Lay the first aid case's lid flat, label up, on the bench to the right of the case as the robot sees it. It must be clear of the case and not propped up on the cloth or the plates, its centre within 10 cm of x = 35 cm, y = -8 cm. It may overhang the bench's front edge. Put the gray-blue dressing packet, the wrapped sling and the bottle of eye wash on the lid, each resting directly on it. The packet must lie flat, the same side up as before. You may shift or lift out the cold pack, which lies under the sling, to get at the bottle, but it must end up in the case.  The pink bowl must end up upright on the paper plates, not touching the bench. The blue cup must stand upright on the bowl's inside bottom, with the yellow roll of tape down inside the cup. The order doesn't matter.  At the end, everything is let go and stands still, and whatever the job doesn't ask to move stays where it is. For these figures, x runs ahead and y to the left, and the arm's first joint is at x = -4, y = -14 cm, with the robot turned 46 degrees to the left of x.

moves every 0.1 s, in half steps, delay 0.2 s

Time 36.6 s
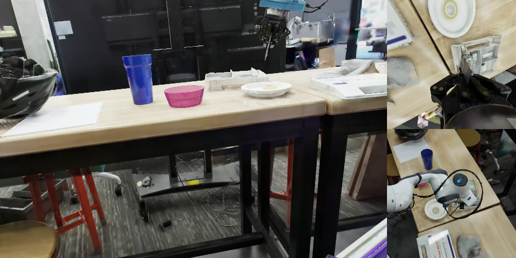C518 R567516494480597514406477525002e605431369

R582492419511494512498
R568492429509494510498
R569492426511494510498
R571492424511494512498
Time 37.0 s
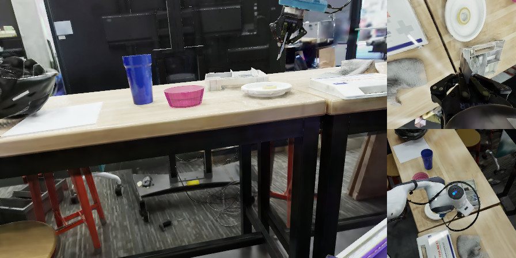C518 R577516488475595516406472521002e610428361

R578494420513494511498
R562494430511496510498
R563492428511494510498
R565492427511494512498
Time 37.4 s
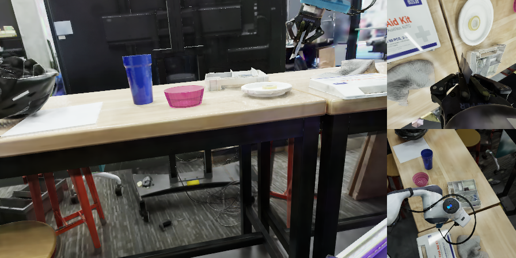C518 R586516482471594519407468517002e613426354

R575494423513492511498
R560494433511496510498
R560494431511494512498
R559494429511494512498
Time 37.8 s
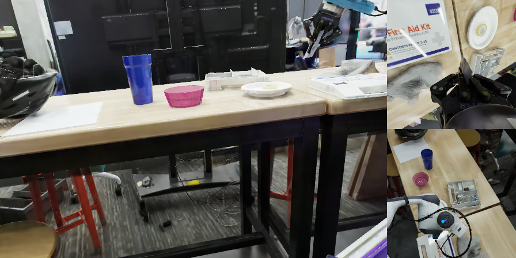C518 R598516475466592522408463512002e618426345

R569496424513492513498
R554496434511494510498
R554496430511494512498
R555494428509492512498
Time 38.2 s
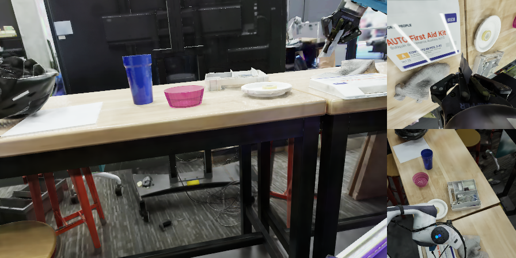C518 R609516469462589525409459508002e621426338

R562496422509492514498
R547494429507492513498
R543502430508492515498
R538508432508492515498
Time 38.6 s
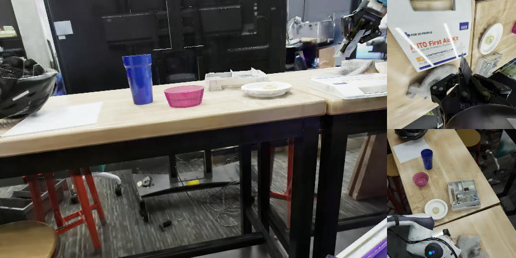C518 R619517463459587528410456503002e624427332

R536514434508492515498
R531514439507492513498
R515516451507494511498
R501518461504496509498
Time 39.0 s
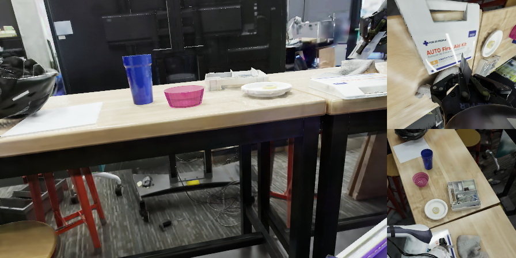C518 R628519457455584529412453499002e626428328

R490520467502496508498
R489520472502496508498
R490520476503498505498
R493520479503498505498
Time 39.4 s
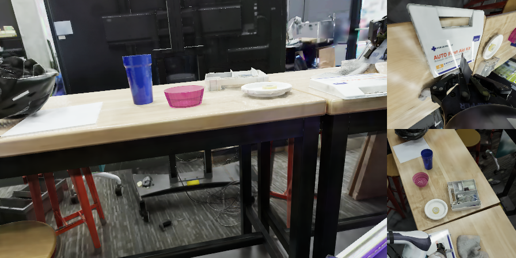C518 R631522454453583529413451497002e627428326

R494520481
R494522485
R495518487
R493512489
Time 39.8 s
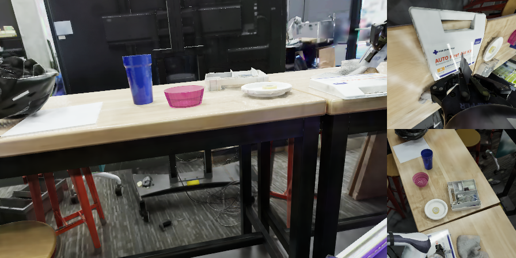C518 R631524452451582529413450496002e628428326

R491508490
R489504490
R489504490
R489502490
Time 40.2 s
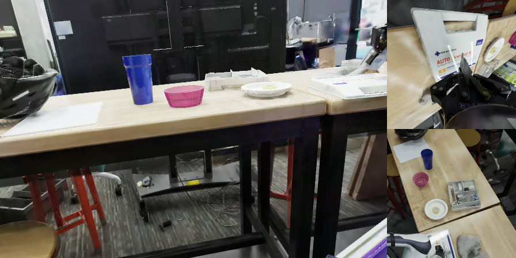C518 R631526452451582529413450496002e628428327

R489502490
R490498492
R492494494
R495492497
R498494499
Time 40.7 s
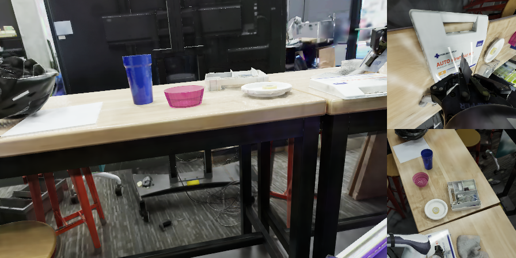C518 R631527451451582529414450496002e628428326

hold
hold
hold
hold
